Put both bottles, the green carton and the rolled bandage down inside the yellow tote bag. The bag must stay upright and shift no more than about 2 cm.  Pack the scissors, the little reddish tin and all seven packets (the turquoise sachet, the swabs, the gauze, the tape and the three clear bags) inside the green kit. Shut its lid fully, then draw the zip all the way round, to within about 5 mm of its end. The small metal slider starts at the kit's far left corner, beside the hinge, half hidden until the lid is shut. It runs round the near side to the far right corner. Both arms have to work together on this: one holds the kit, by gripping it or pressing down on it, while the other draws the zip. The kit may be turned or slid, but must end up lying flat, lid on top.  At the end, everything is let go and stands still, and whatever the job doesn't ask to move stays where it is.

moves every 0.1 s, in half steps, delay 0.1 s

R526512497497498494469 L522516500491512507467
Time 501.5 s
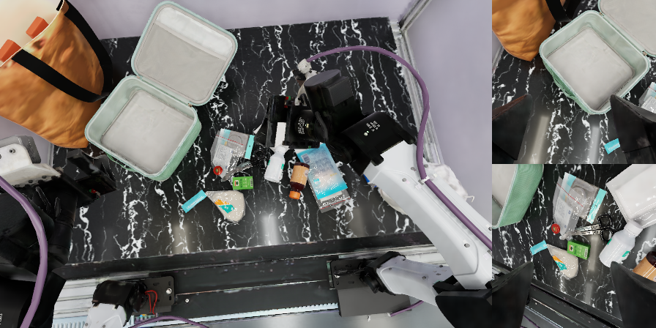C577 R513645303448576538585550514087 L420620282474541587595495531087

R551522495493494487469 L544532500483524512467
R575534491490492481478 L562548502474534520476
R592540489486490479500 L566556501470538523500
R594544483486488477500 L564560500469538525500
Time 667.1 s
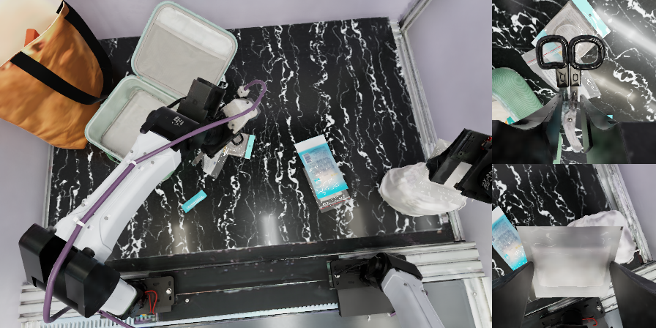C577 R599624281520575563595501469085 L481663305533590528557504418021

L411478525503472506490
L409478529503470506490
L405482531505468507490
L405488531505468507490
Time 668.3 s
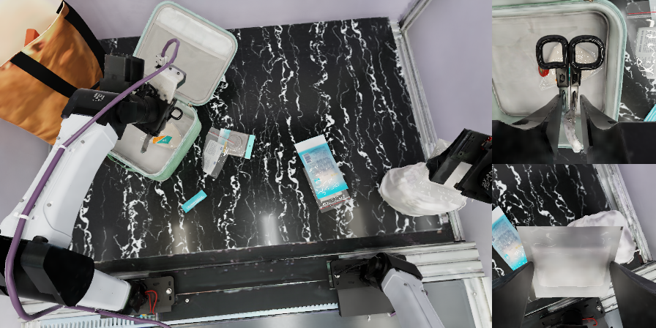C577 R599624281520575563595501469085 L443658317514590541584511447021

L425516529501476506490
L423524529499476506490
L423524531499476506490
L437522530500480504490
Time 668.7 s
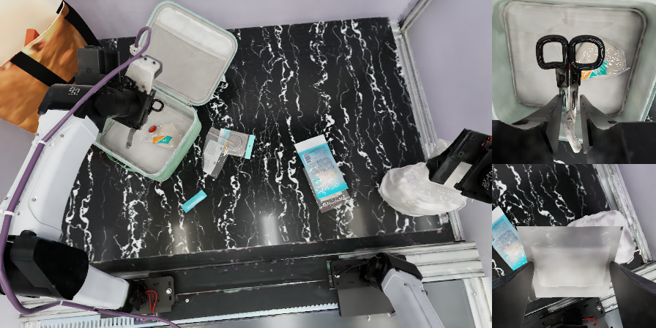C577 R599624281520575563595501469085 L432657321508589544589514457021

L426522533500476504490
L425524531500474504490
L429536531500474504490
L431552525499476506490
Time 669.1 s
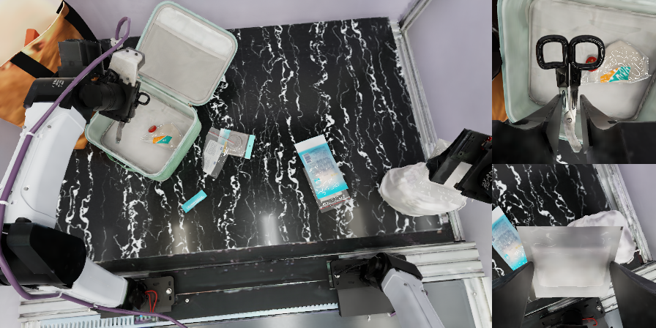C577 R599624281520575563595501469085 L422657325503589546593515465021

L450570519500482504490
L466584519502488504490
L479600512500492504490
L483606510498494502490
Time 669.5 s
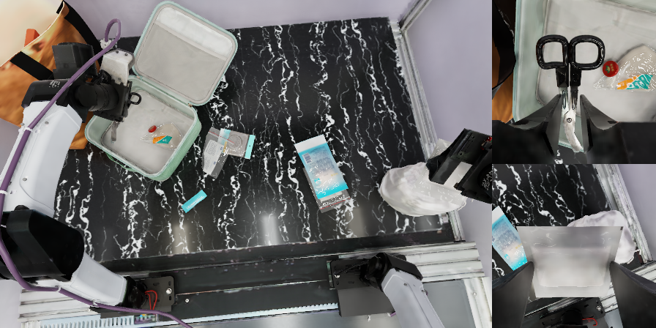C577 R599624281520575563595501469085 L417663327499589546594516471021

L483586512500494502490
L485574513502494502490
L483564512504494502490
L483562510504494504490
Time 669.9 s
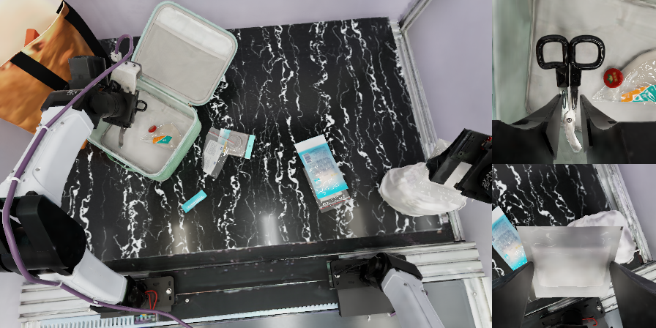C577 R599624281520575563595501469085 L417672327499589545594515471021

L483564506500492504490
L483558504500492504490
L484554502500494502490
L486552501498494502490
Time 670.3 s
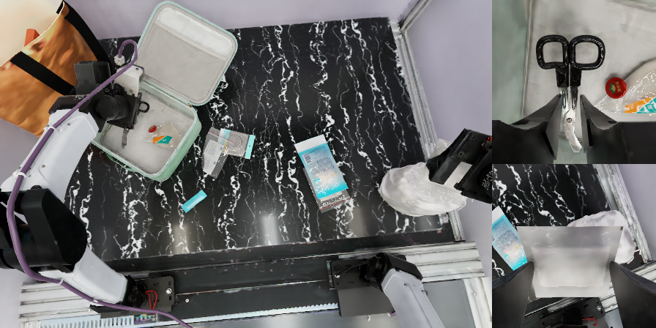C577 R599624281520575563595501469085 L417677328499589546594516471021

L486552501498494502490
L484552500498494502490
L484552496498494502490
L484546496498494502490
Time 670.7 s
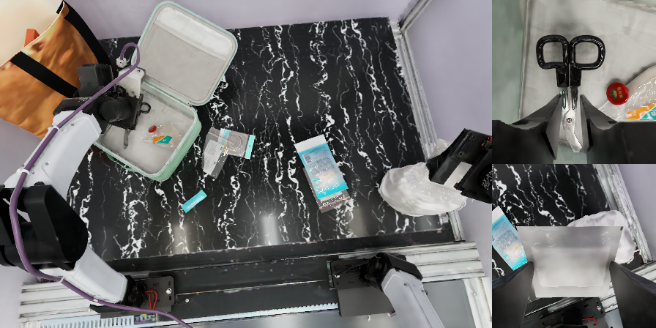C577 R599624281520575563595501469085 L417679328499589546594516471021

L484540496498494504490
L484536498498494504514
L484536496496494504514
L484536494496494502513
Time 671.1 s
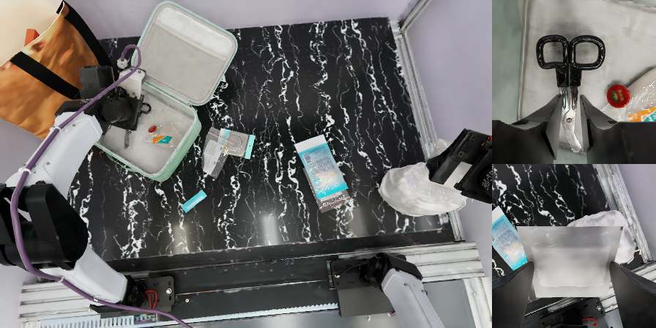C577 R599624281520575563595501469085 L417680329499588547594516472026

L484536494496494502500
L487534493496494502500
L489524493496496502500
L494508497
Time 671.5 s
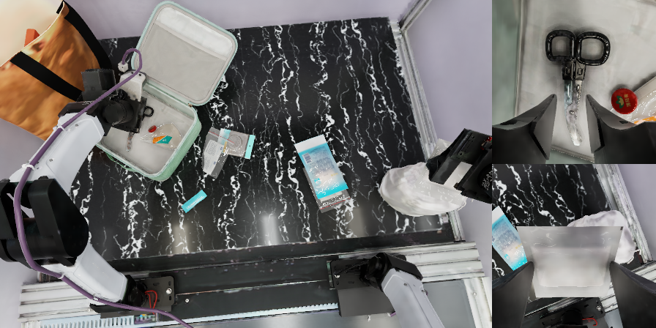C577 R599624281520575563595501469085 L415684328498589545595516473033

hold
L500496502
L502496502
L502496500
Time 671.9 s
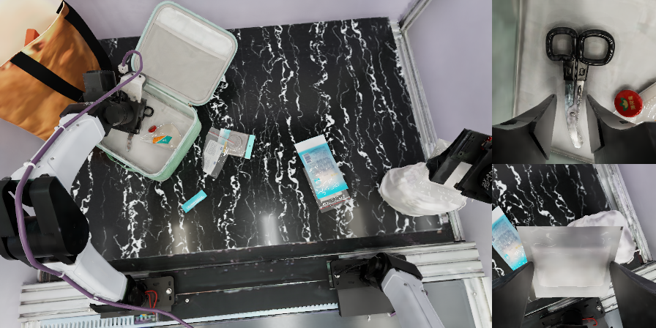C577 R599624281520575563595501469085 L415685328497589545595516473033

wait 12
L500466500
L500434500
L500402500
L500378504
L502370498
L507378489
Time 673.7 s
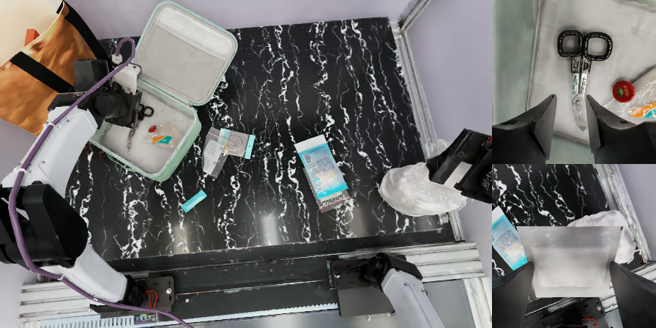C577 R599624281520575563595501469085 L415674330497589546595517474033

L525402474494500499466
L542422464488502499466
L565440456486504499479
L583450454484506498500
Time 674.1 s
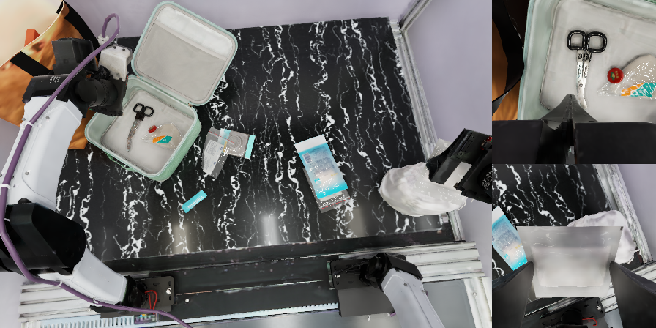C577 R599624281520575563595501469085 L417661329497589546595517474000

L566462460488504499500
L566464460490502499500
L566468460492500499500
L552468467494500499500
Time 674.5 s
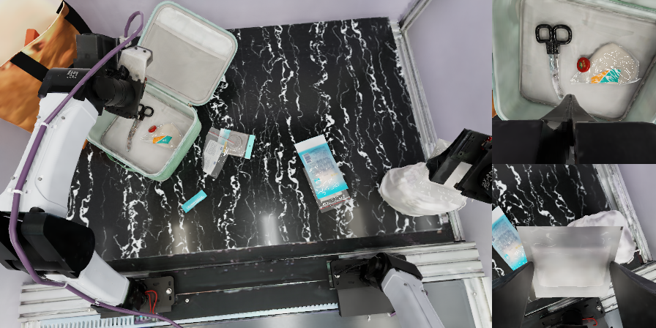C577 R599624281520575563595501469085 L428658324500592540594514469000

L557468471494502499500
L559468472494502499500
L567472468492502499500
L574480463490502499500
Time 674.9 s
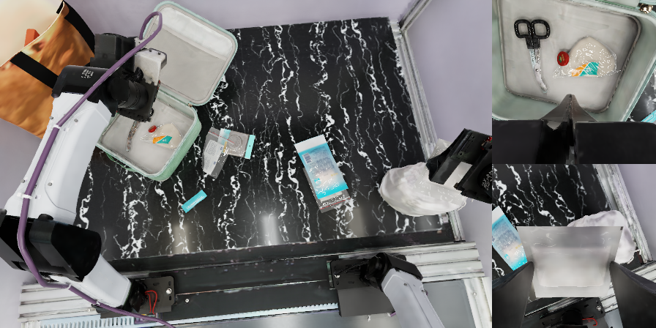C577 R599624281520575563595501469085 L437655321501593536594512467000

L580488460488504499500
L578496460486504499500
L572508463486502499500
L568518464486502501500
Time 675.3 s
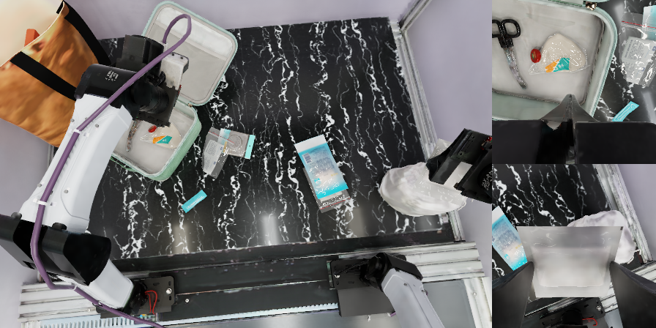C577 R599624281520575563595501469085 L450653317503594533593509463000

L564536466484502500500
L561550468482502502500
L555564471480504502500
L551574471480504502500
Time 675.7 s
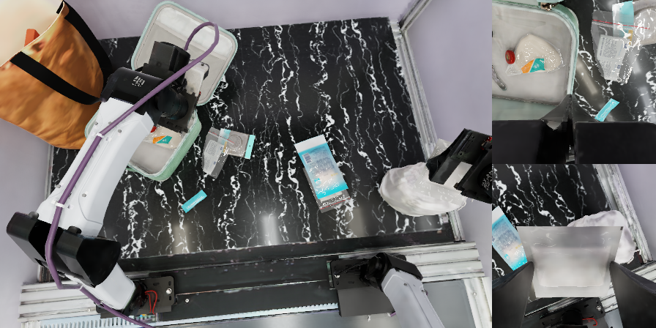C577 R599624281520575563595501469085 L460655313505595530592507461000

L547584470480504502500
L547590472482504500500
L546590480484504498500
L544582484486504497500
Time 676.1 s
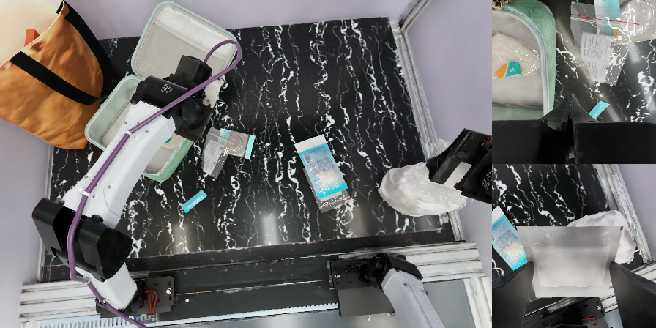C577 R599624281520575563595501469085 L466663309504597522591506459000

L539572488488504497500
L529552491492504497500
L525546490492504497500
L523544490492504497500
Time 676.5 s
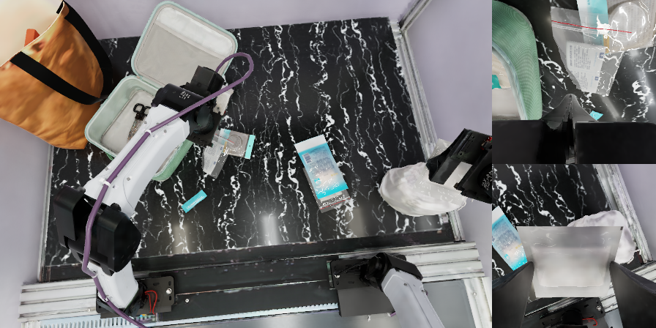C577 R599624281520575563595501469085 L470672308505598518590504457000

L523546488490502497500
L522548484490504499500
L522546484490504499500
L520542484490504499500
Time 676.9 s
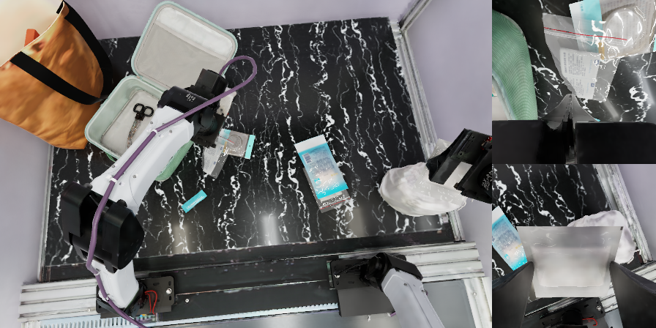C577 R599624281520575563595501469085 L472675308506598518590503457000

L519540486490504499500
L517540486490502499500
L514534485492502499500
L511528487492502499500
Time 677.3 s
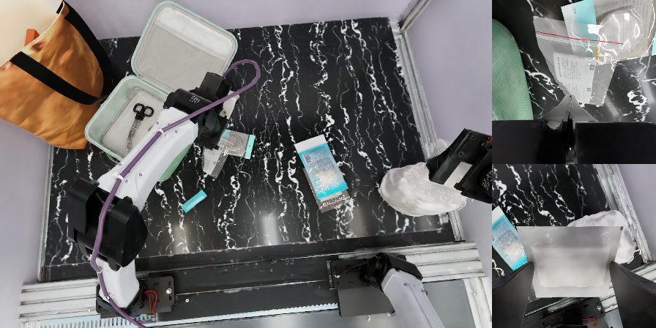C577 R599624281520575563595501469085 L474678307506598516590502456000

L511524487492502499500
L509522487492502499500
L509522487492502499500
L509520489494502499500
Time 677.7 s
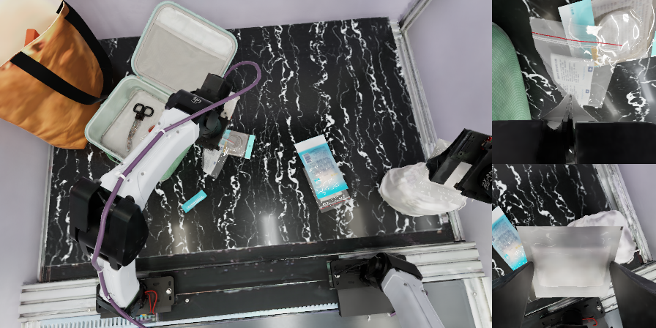C577 R599624281520575563595501469085 L474679307506599515590501456000

L505514490
L503506494
hold
hold
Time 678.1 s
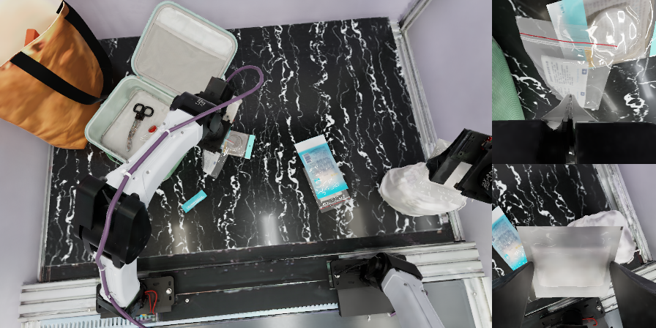C577 R599624281520575563595501469085 L475681305506599513590500455000

L498506502
L498512502
L498514500
L498516502
L498518502
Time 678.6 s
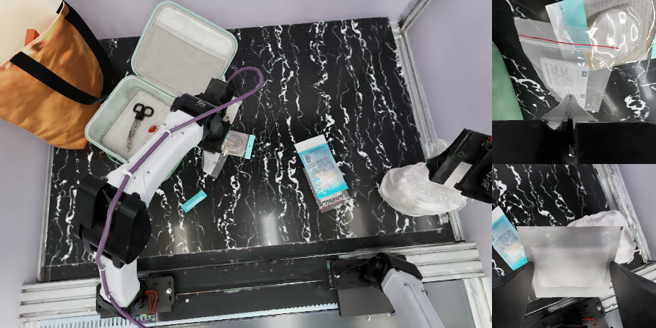C577 R599624281520575563595501469085 L475682305506599513590500455000

L500518502
L498520502
L500520502
L500518502
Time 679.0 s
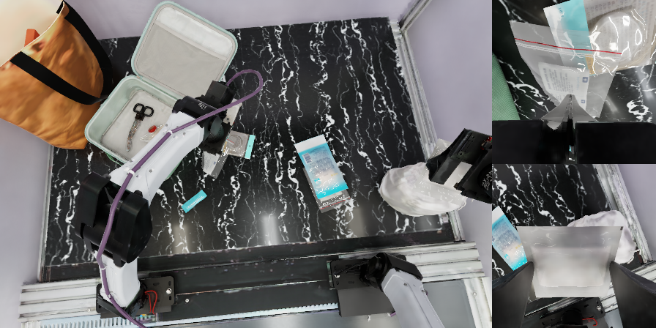C577 R599624281520575563595501469085 L475685305506599513590500455000

L500518502
L500520502
L500500500
hold
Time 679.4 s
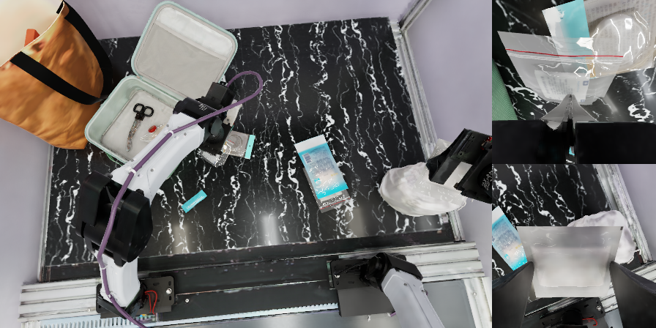C577 R599624281520575563595501469085 L475686305506599513590500456000

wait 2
L493522489494500503500
L488544479487500507500
L488544481489500507500
L488542481489500507500
L507542473488502503500
L526538464486502501500
L536538459486502501500
